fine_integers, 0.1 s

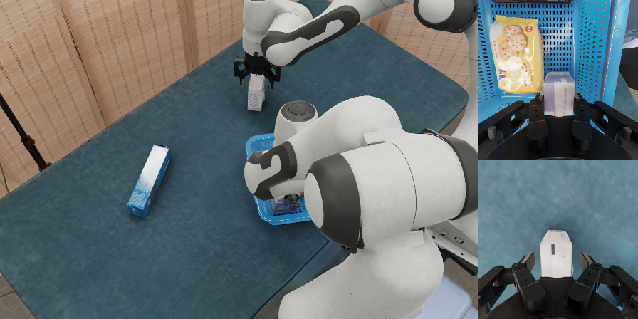R 644 -158 88, -1 1 -100, -80 -60 0, 73. L 317 55 99, -1 0 -100, -83 56 0, 38. Camera -54 565 1174, 41 -38 -83, -68 -73 0
64421,-15843,8777,-28086,14056,153,7311,31673,5518,9945,14704,-27696,-31,3791

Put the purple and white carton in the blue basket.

64638,-15842,8262,-28138,14087,12,3302,31840,5458,8070,14741,-27752,4,2744
